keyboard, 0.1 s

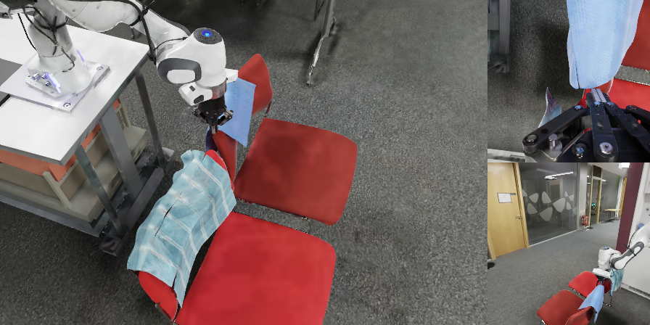R -90 927 824, 0 100 -1, 99 0 -16, 0. Camera 1705, 0 80 60, 100 0 0

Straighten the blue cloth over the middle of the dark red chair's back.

> x1
